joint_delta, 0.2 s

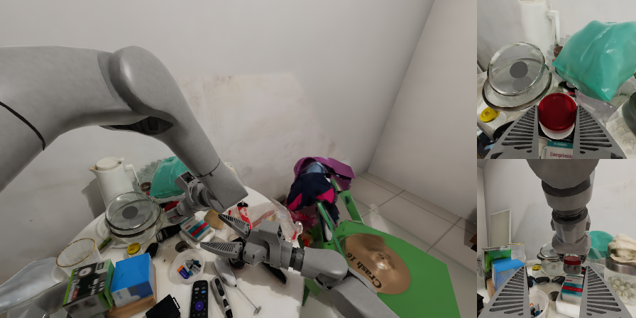R joints -56 -29 -25 -100 23 9 41, 450 104 152, 37 93 0, 93 -37 0, 105. L joints -61 -6 153 -100 148 -61 44, 585 268 112, 43 63 -64, 83 -56 0, 70. Base. Camera 42 23 642, 87 0 -50, 0 -100 -1

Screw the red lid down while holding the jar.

R500500500500500500500501 L515499507518505505497494 B500500500
